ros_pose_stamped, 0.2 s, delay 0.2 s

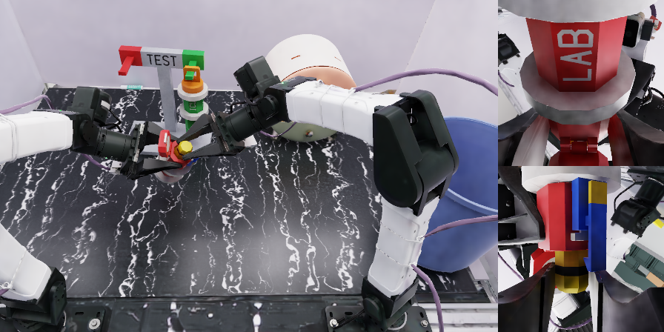R 267 68 209, -10 83 -54, -74 -43 -52, 26. L 277 99 179, 14 -89 -43, 91 -6 41, 46. Camera -254 -10 708, 69 -6 -72, -2 -100 6
right_pose: {position: {x: 0.2668, y: 0.0682, z: 0.2091}, orientation: {x: -0.812, y: 0.334, z: 0.234, w: 0.417}}
right_gripper: {position: 0.0260}
left_pose: {position: {x: 0.2773, y: 0.0990, z: 0.1791}, orientation: {x: 0.685, y: 0.497, z: -0.243, w: 0.474}}
left_gripper: {position: 0.0460}

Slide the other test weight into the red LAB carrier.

right_pose: {position: {x: 0.2648, y: 0.0660, z: 0.2125}, orientation: {x: -0.812, y: 0.334, z: 0.234, w: 0.417}}
right_gripper: {position: 0.0419}
left_pose: {position: {x: 0.2763, y: 0.0979, z: 0.1791}, orientation: {x: 0.686, y: 0.497, z: -0.245, w: 0.472}}
left_gripper: {position: 0.0000}
